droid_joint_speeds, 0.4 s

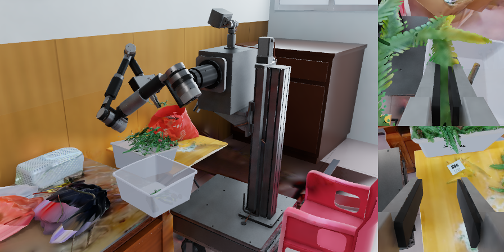R joints 124 -42 -118 -117 87 77 -32, 338 -200 274, 15 70 -70, 98 -20 1, 24. L joints -140 -74 135 -118 -122 131 63, 228 284 440, -69 7 -72, 2 100 7, 4. Camera -795 1445 896, 55 -76 -34, -81 -59 0

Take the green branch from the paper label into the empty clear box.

[0.00, 0.00, 0.00, 0.00, 0.00, 0.00, 0.00, 0.71, -0.24, 0.43, -0.13, -0.12, -0.66, 0.12, 0.07, 1.00]
